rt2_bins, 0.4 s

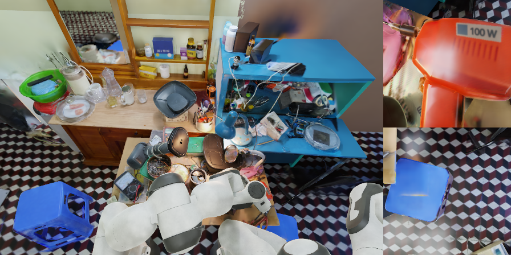R 71 -711 347, -1 0 -100, 6 -100 0, 23. L 260 -365 132, 28 -25 -93, -84 -54 -11, 56. Camera -112 -23 1149, 63 0 -78, 2 -100 2

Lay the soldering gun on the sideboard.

0 128 128 128 128 128 128 176 133 124 112 128 126 129 60
